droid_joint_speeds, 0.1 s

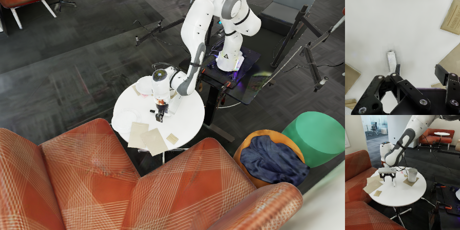R joints -7 39 1 -108 0 147 66, 629 -61 62, 0 2 -100, 96 28 1, 67. Camera 1084 396 1027, -43 -36 -83, -64 77 -1

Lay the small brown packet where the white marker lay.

[0.19, 0.14, -0.04, 0.21, 0.06, -0.09, 0.34, 0.22]
